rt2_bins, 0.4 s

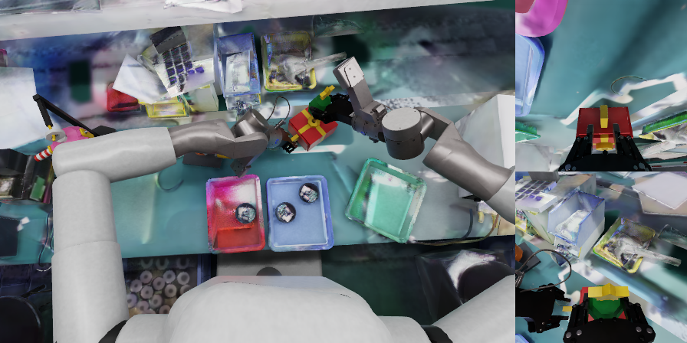R 512 -143 178, 60 47 -65, 61 -79 0, 50. L 456 -64 65, 30 -40 -87, 80 60 0, 30. Camera 138 3 855, 27 4 -96, 1 -100 -4

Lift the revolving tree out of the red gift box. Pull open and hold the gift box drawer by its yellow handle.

0 128 128 128 128 128 128 229 130 127 123 128 128 130 147
